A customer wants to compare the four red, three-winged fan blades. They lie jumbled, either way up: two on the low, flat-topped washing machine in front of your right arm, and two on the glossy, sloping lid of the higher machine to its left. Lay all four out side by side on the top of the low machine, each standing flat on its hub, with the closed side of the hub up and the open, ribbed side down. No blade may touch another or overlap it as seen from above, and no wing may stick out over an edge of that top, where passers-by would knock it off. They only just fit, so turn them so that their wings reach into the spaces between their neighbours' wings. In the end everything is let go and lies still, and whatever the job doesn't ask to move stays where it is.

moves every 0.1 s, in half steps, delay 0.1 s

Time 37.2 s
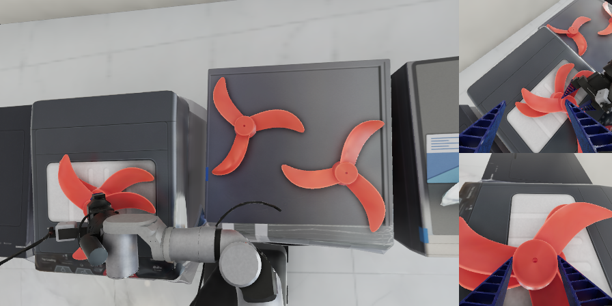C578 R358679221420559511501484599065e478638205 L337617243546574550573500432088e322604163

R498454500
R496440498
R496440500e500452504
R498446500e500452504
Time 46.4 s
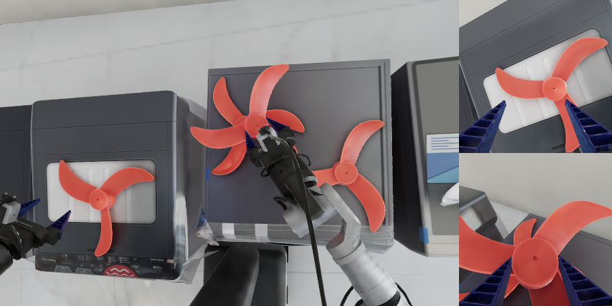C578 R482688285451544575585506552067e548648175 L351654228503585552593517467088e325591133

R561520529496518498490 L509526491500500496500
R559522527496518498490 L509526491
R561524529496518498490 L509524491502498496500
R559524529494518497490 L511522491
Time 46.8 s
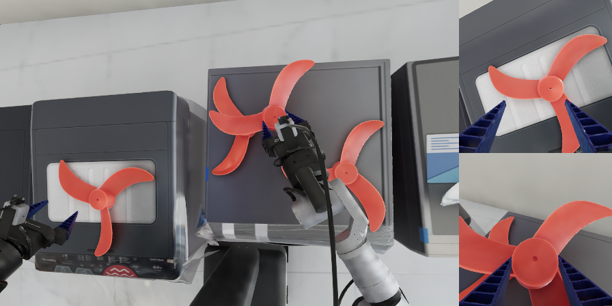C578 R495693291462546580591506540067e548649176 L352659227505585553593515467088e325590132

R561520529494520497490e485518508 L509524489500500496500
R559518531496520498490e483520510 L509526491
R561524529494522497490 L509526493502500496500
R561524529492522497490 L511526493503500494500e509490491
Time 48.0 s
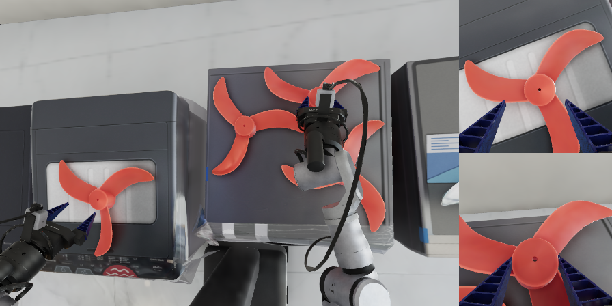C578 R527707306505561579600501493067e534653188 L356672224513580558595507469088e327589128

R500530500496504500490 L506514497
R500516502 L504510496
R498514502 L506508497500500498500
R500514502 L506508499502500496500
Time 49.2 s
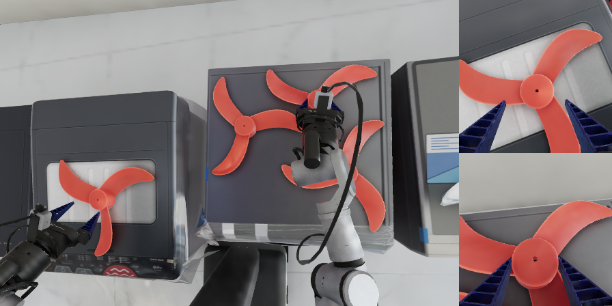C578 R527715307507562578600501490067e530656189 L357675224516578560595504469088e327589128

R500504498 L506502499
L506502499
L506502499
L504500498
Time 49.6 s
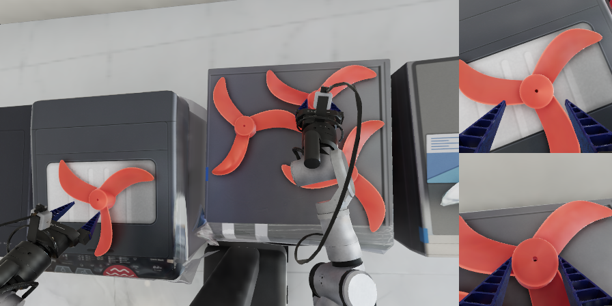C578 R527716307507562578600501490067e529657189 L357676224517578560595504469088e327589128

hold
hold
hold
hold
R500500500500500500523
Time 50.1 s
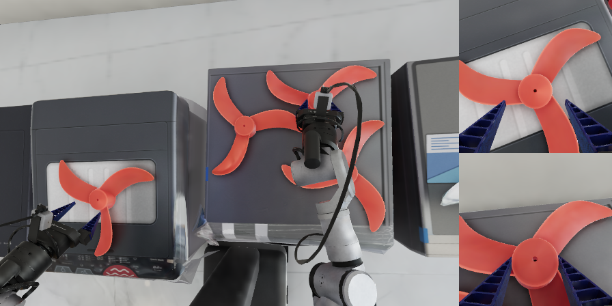C578 R527716307507562578600501490067e529657189 L357676224517578560595504468088e327589128

R500500500500500500523
R500500500500500500519
hold
hold
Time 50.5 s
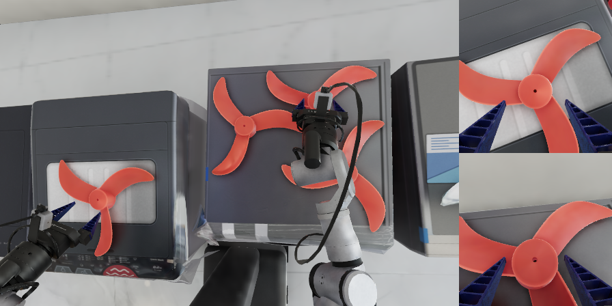C578 R527716307507562578600501490088e530657189 L357676224517578560595504468088e327589128

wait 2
R499484490 L501516506502498498500
R498466480 L504530515
R503454470 L509542511
R504452464 L506542515
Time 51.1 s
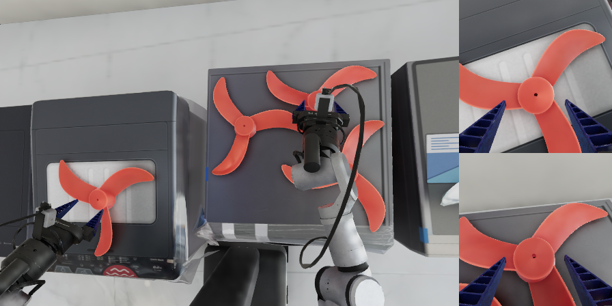C578 R528712304507562578599501490088e534656186 L358679226517577561595504469088e326590131

R514454461 L502536514
R521458458 L501532510
R529464455500500500515 L499524508
R527468455500500500515 L499518506
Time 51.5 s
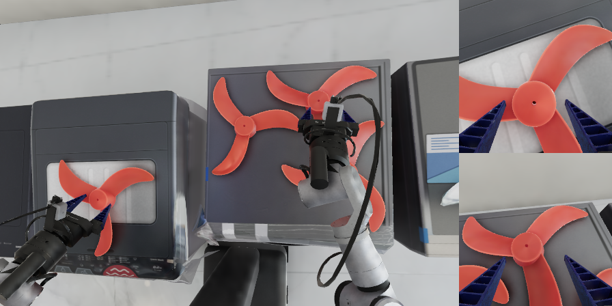C578 R531703297507562578600501490088e542653180 L359685229517577561595503469088e323594137

R529470455500500500508 L498510504500498500460
R531470455 L498506502500498500460
R533470453 L498504498498500500460
R534472451e532480451 L500504498498500500460
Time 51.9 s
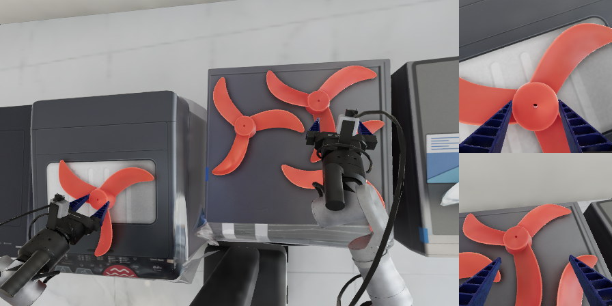C578 R538695286507562578600500490103e551647170 L359687230517577561595503470066e322595139

R533474453e528480451 L498504498500500500460
R536478452 L498504498500500500460
R538478452 L500492498
R536480452 L500480498
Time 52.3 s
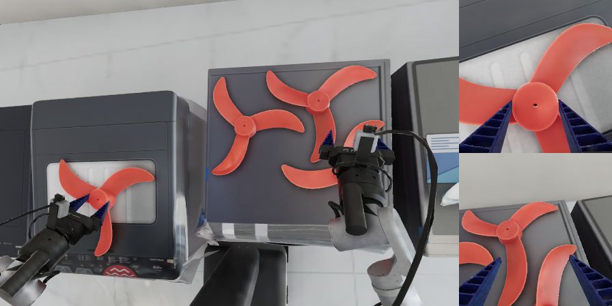C578 R546690276507562578600501490103e557642160 L359687230517577561595503469066e322595139

R521488472 L498480502
R519492476 L498472504
R521492470 L500464502
R523490470 L497462506
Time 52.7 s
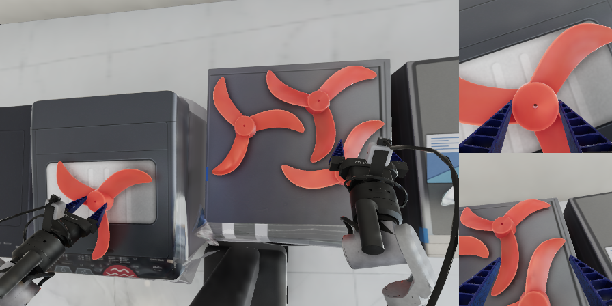C578 R551687269507562578600501490103e561635153 L359683229517578560595502470066e323593137

R512496481 L497474506
R512498485 L495478506
R512498485 L495478506
R512496485 L495480508
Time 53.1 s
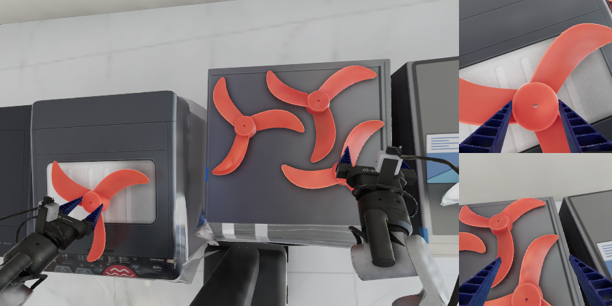C578 R554686265507562578600500490103e562630148 L359678229518578560595502469066e324591134

R507498489 L497482506
R507498491e501500490 L498484504e508488497
R507500491 L495486506e508488497
R505500491 L496490504
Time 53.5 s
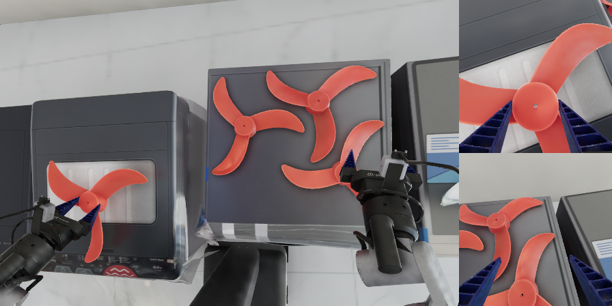C578 R556685263508562578600500490103e562628146 L359676229517578561595502469066e325590133

R505500492 L497488506
R505498492 L497486506
R503500494 L497488506
L495492506
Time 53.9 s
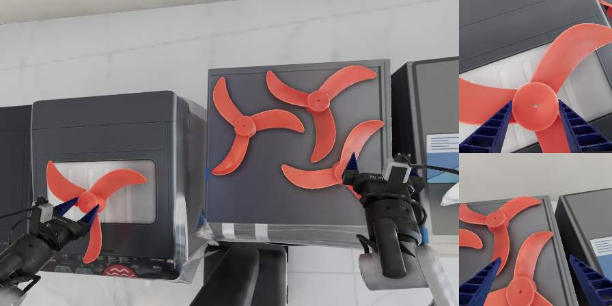C578 R557685262508562578600500490103e562627145 L359674229518578560595502469066e326590133

L498496504
L498496504
L498496504
L498496504
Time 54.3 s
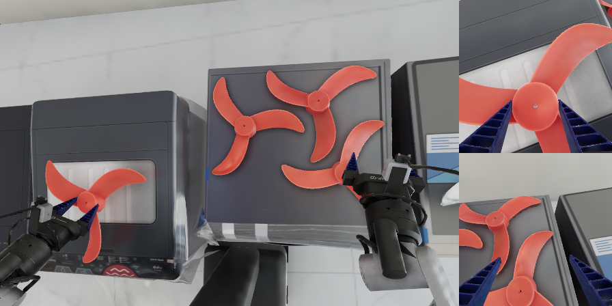C578 R557685262507562578600500490103e562626144 L359674229517578561595503470066e326589133

L498496502
L498496502
hold
hold
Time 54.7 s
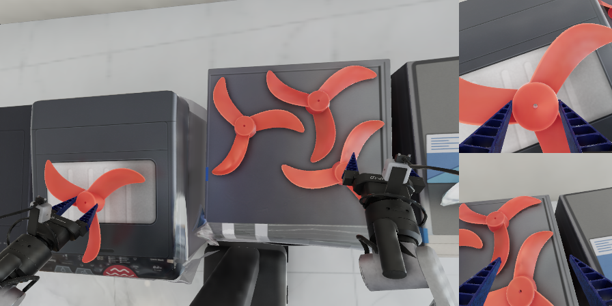C578 R557685262507562578600501490103e562626144 L359674230517577561595503470066e326590133

hold
L519496506498510502490
L539490510498520502490
L557488514500522500490
L563492511498522500490
L570494508498522500490
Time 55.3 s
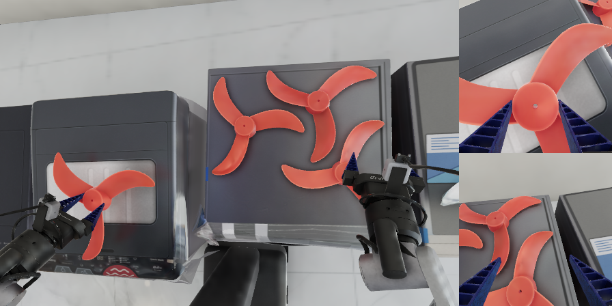C578 R557685262507562578600501490103e562626144 L366672231523578558591504459066e324592136

L569494510498520502490
L570496508498520502490
L570496506500520500490
L570498504500518500490
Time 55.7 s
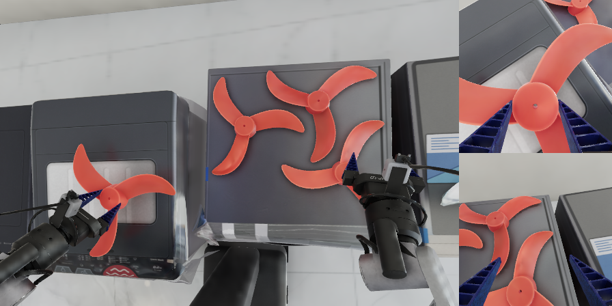C578 R557685262507562578600501490103e562626144 L382671233532580552583503444066e321599149

L570498504498518500490
L570498504498520500490
L570500504500518500490
L570500502500518500490
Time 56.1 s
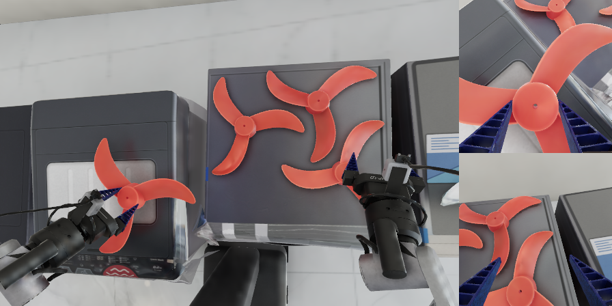C578 R557685262507562578600501490103e562626144 L396672234538580546575503434066e321608162

L570500500498518502490e520560575
L568502502498516502490e526560575
L570502500498516500490
L568504500500518500490
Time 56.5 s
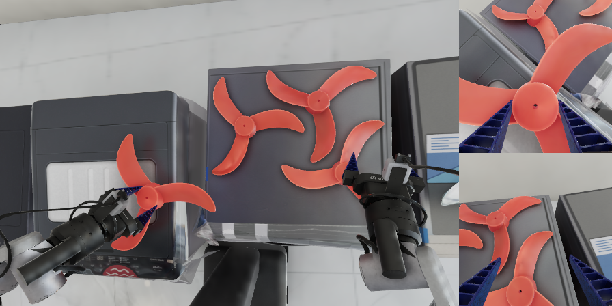C578 R557685262507562578600501490103e562626144 L411672234543581540566503425066e325619177

L568506500498518500490
L567508497498516502490
L569508498500516502490
L569510496498516500490
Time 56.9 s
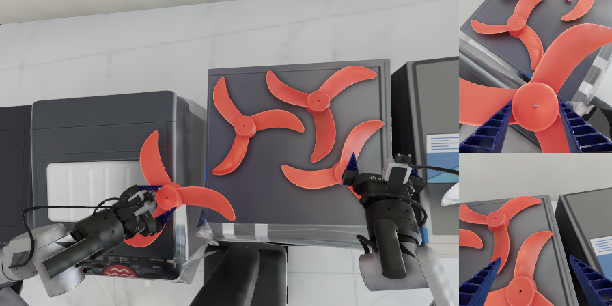C578 R557685262507562578600501490103e562626144 L425673234547582534556502417066e334625189

L567510497498514500490e555532546
L564512499498514502490e558532543
L569510496498516500490
L567512497498514502490
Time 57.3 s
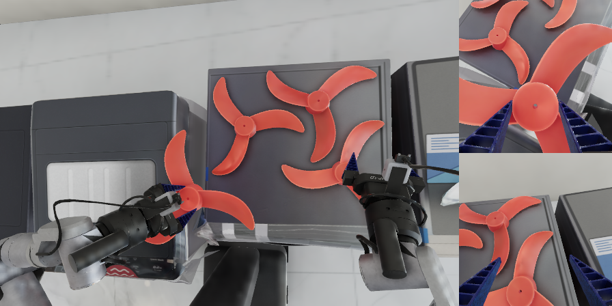C578 R557685262507562578600501490103e562626144 L440675233550582527546501411066e345630199

L565516497498514502490
L565518497498514502490
L565520497498512502490
L567520497500512500490
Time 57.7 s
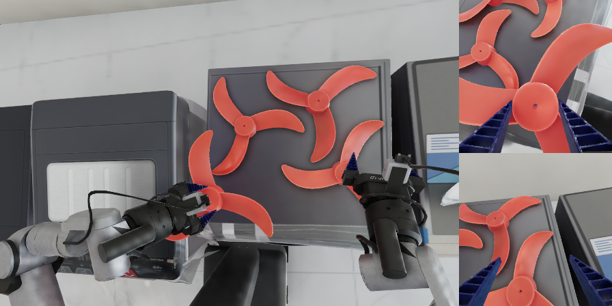C578 R557685262507562578600501490103e562626144 L454678232552583521537500407066e357633205

L565522497500512500490
L563526497498510502490e561526513
L563528497498508502490e563526511
L561530499
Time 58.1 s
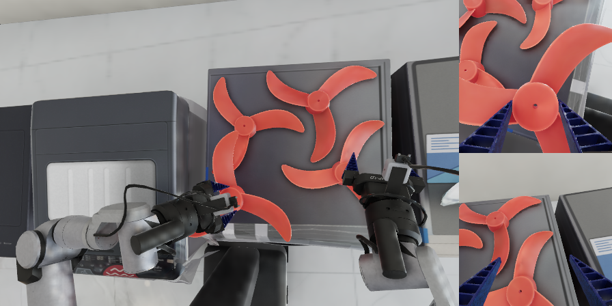C578 R557685262507562578600501490103e562626144 L467683232553583516529500404066e370636208

L560532501
L558536501
L554540500
L548548501
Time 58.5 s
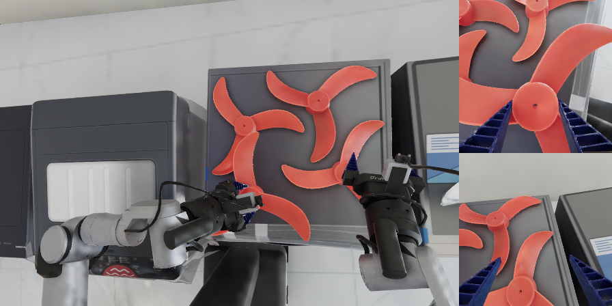C578 R557685262507562578600501490103e562626144 L480690232553583515528500404066e382640209

L544552499
L534560498
L524562499
L510542497
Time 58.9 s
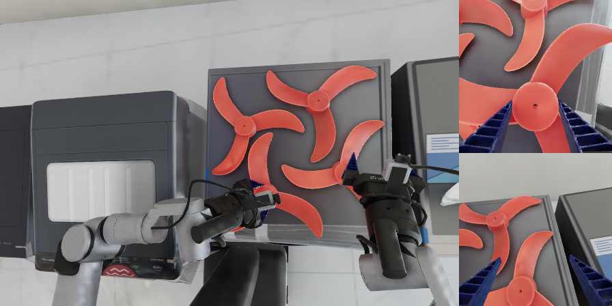C578 R557685262507562578600501490103e562626144 L488700233553583516528500404066e389644208

L504534496
L502536498
L500540496
L500530498
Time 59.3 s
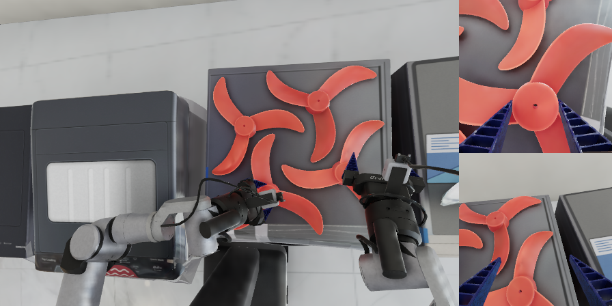C578 R557685262507562578600501490103e562626144 L489708233553583516528500404066e391648207

L502518496
L500516496
L502516496
L500516496
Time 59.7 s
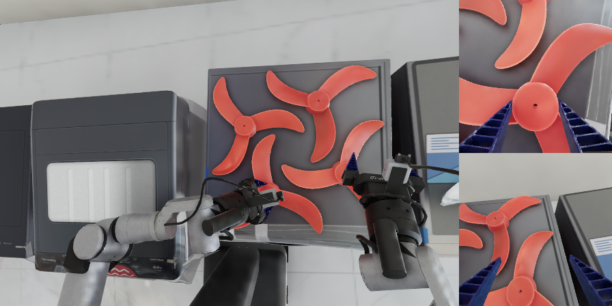C578 R557685262507562578600501490103e562626144 L489712233553583516528500404066e391650206

L500514496
L500514498
L500512498
L502512496
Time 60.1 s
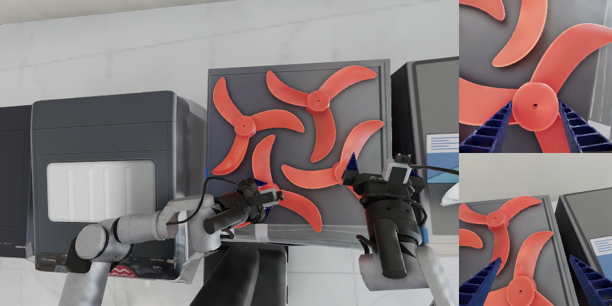C578 R557685262507562578600501490103e562626144 L489714233553583515528500404066e391651206

L502510496
L500506496e498492502
Le498492504
hold
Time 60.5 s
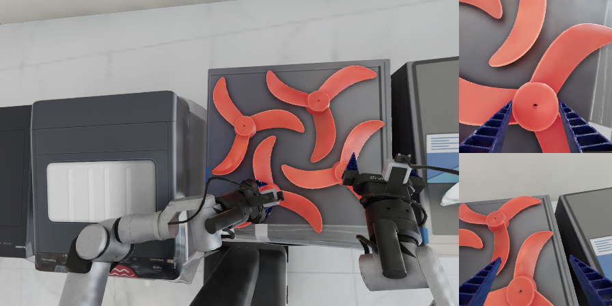C578 R557685262507562578600501490103e562626144 L490716232553583515528500404066e391651206

hold
hold
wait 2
L500502498500500500523
L500502498500500500523
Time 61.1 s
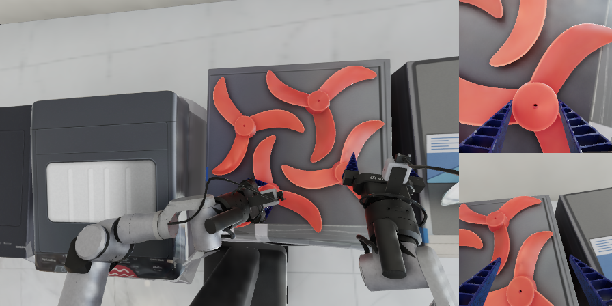C578 R557685262507562578600501490103e562626144 L489716233553583515528500404066e391651206

L500500500500500500519
hold
hold
hold
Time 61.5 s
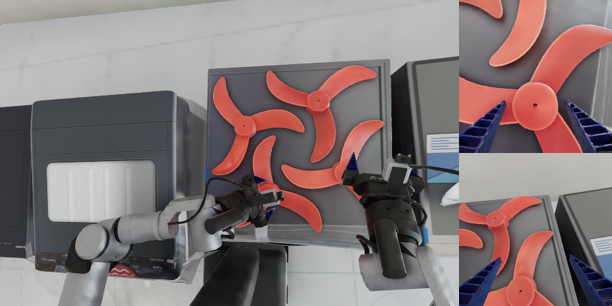C578 R557685262507562578600501490103e562626144 L490716232553583515528500404088e391651206

hold
L494482499
L488466497
L482442496
L479430492
L477416493
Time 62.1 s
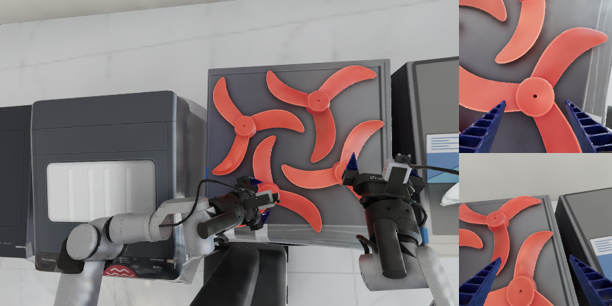C578 R557685262507562578600501490103e562626144 L486708231553584515528499404088e388647207

L473412491
L477422493502502498515
L483436494502502498515
L490466497500500500508
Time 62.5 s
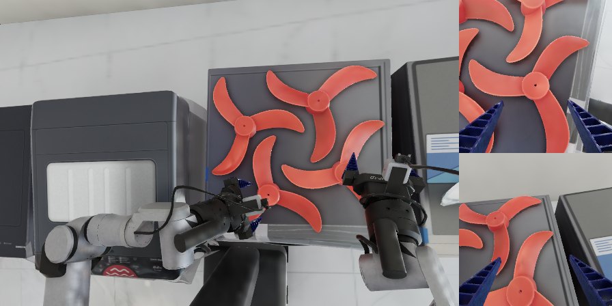C578 R557685262507562578600501490103e562626144 L481692230553583515528500404099e382640209

L498488502e500506500
Le502510498
hold
hold
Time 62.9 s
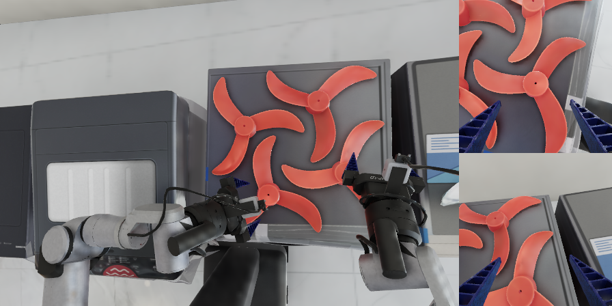C578 R557685262507562578600501490103e562626144 L480689230553583515528500404103e382639209

hold
hold
hold
hold
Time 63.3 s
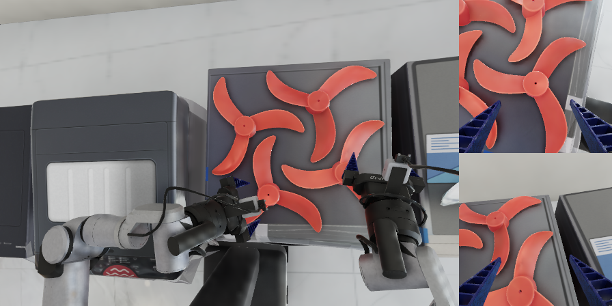C578 R557685262507562578600501490103e562626144 L480689230553583515528500404103e382639209

hold
hold
hold
hold
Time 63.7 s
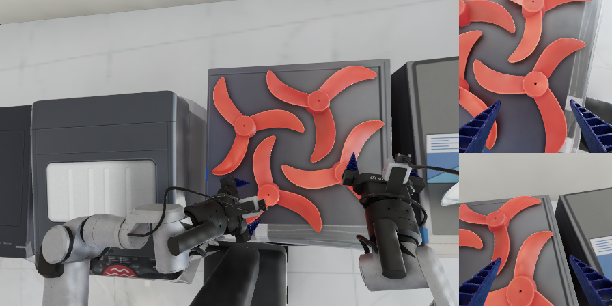C578 R557685262507562578600501490103e562626144 L480689230553583515528500404103e382639209

hold
hold
hold
hold
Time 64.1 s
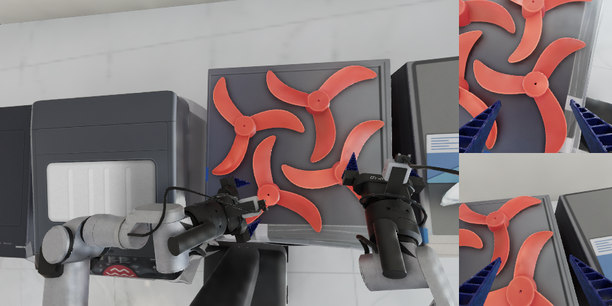C578 R557685262507562578600501490103e562626144 L480689230553583515528500404103e382639209

done
